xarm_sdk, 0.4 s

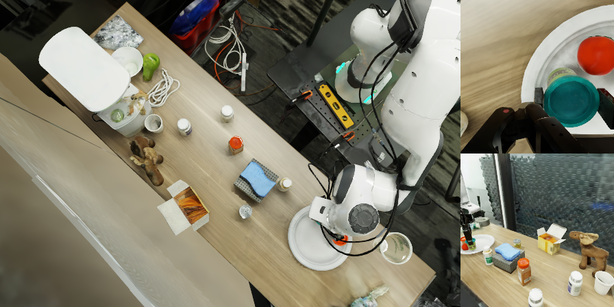R 443 288 70, -1 0 -100, 28 96 0, 50. Camera 677 96 1165, -12 -15 -98, -78 62 0
arm.set_servo_cartesian([443.3, 288.1, 70.2, 179.9, -0.6, 163.9])
arm.set_gripper_position(517)

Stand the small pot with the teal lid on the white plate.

arm.set_servo_cartesian([445.8, 294.3, 56.3, 179.7, -0.2, 163.7])
arm.set_gripper_position(110)
